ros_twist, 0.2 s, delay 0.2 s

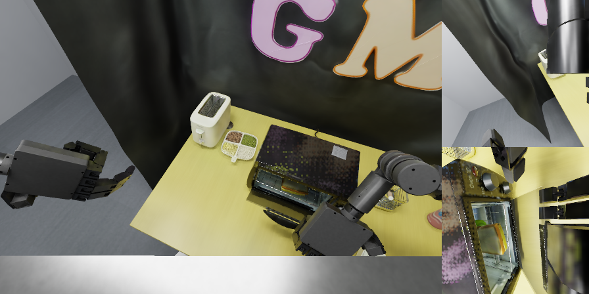R 219 -335 166, 64 -29 -71, 3 -92 40, 50, tips -107 -44 148, -125 -94 147, -107 -118 149, -51 -80 41, -34 -101 42. L 354 402 364, 90 29 -33, 29 -96 -4, 163, tips -105 6 160, -199 182 118, -177 207 118, -47 84 40, -29 104 40. Base. Camera 36 0 850, 59 0 -81, 0 -100 0

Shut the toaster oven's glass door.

right_twist: {linear: {x: 0.042, y: -0.021, z: 0.038}, angular: {x: -0.01, y: -0.01, z: 0.00}}
right_gripper: {position: 0.047}
right_thumb: {thumb_x: 0.000, thumb_y: 0.000, thumb_z: 0.000}
right_index: {index_x: 0.000, index_y: 0.000, index_z: 0.000}
right_middle: {middle_x: 0.000, middle_y: 0.000, middle_z: 0.000}
right_ring: {ring_x: 0.000, ring_y: 0.000, ring_z: 0.000}
right_little: {little_x: 0.000, little_y: 0.000, little_z: 0.000}
left_twist: {linear: {x: 0.000, y: 0.000, z: 0.000}, angular: {x: 0.00, y: 0.00, z: 0.00}}
left_gripper: {position: 0.162}
left_thumb: {thumb_x: 0.000, thumb_y: 0.000, thumb_z: 0.000}
left_index: {index_x: 0.000, index_y: 0.000, index_z: 0.000}
left_middle: {middle_x: 0.000, middle_y: 0.000, middle_z: 0.000}
left_ring: {ring_x: 0.000, ring_y: 0.000, ring_z: 0.000}
left_little: {little_x: 0.000, little_y: 0.000, little_z: 0.000}
cmd_vel: {linear: {x: 0.000, y: 0.000}, angular: {z: 0.00}}
